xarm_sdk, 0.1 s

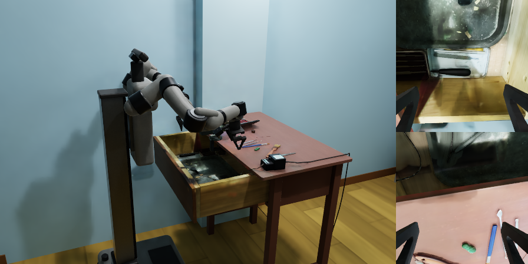R 427 -184 64, 16 12 -98, 10 99 14, 89. L 309 179 43, 2 0 -100, -100 2 -2, 89. Camera -359 -1634 722, 35 87 -34, 93 -37 0
right.set_servo_cartesian([427.1, -184.2, 64.2, 172.0, 8.4, 173.1])
right.set_gripper_position(843)
left.set_servo_cartesian([309.2, 179.0, 42.8, -178.8, 0.2, -91.0])
left.set_gripper_position(839)

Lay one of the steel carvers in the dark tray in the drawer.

right.set_servo_cartesian([473.5, -158.6, 62.9, 168.6, 11.0, 174.1])
